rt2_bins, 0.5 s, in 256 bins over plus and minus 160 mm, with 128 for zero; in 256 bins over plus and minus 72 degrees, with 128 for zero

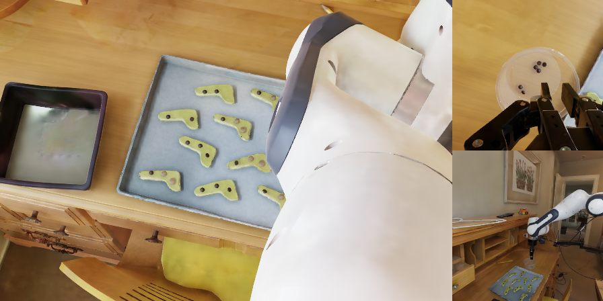R 641 -207 98, -1 2 -100, -22 97 2, 16. Camera 323 -14 843, 36 3 -93, 8 -100 0

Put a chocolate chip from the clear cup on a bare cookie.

0 128 128 122 129 128 128 205
